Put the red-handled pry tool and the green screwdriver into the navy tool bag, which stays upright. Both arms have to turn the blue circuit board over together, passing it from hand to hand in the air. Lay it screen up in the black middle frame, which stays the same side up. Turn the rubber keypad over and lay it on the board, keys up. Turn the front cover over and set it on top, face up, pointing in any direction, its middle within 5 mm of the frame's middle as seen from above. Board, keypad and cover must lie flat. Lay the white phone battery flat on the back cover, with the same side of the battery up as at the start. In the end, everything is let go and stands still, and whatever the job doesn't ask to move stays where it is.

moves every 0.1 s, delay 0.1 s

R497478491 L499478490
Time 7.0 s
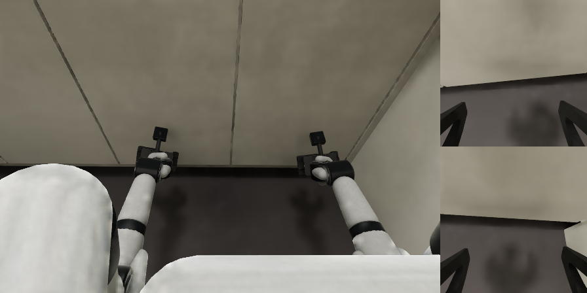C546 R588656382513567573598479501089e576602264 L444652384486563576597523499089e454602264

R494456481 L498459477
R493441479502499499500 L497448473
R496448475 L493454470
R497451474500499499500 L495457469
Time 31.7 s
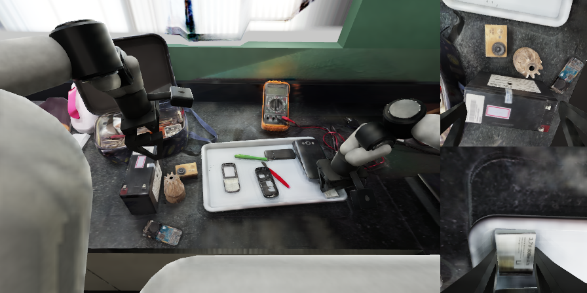C546 R575630338501600501401501487033e615550275 L464589342517598501525496403089e411525271

R499499499500500500495
R499499499500500500495
R499500499500500500508
hold
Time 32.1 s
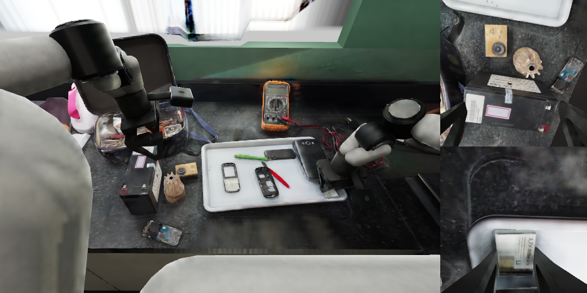C546 R575630338500600501401501486033e616550275 L464589342517598501525496403089e411525271

hold
hold
R500485500
R500471500
R500465505501503500500
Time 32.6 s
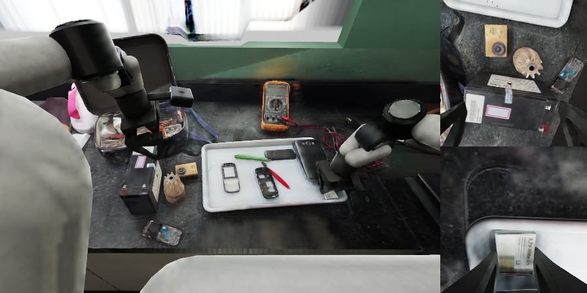C546 R573628335499600498401499486033e616548275 L464589342517598501525496403089e411525271

R502466511502505499500
R499478513502511499500
R497487516501516499500
R495492517501518499500
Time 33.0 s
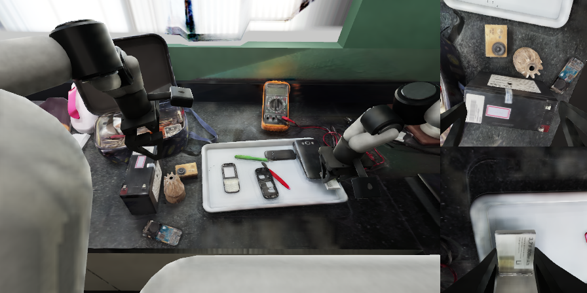C546 R572619339499600499400499500033e616542276 L464589342517598501525496403089e411525271

R494493520501519499500
R491493520502519500500
R492494520502520500500
R492494518501520499500
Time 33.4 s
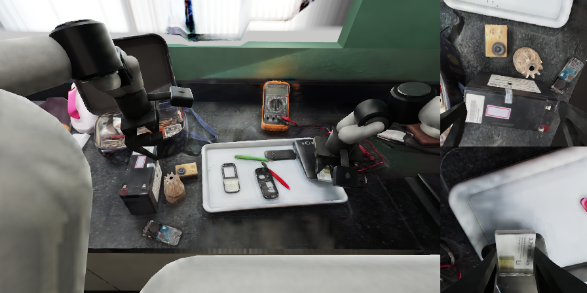C546 R570619345500600500404500528033e615542277 L464589342517598501525496403089e411525271

R490494517501519500500
R488493518501518500500
R488493518501518500500
R488493518501518501500
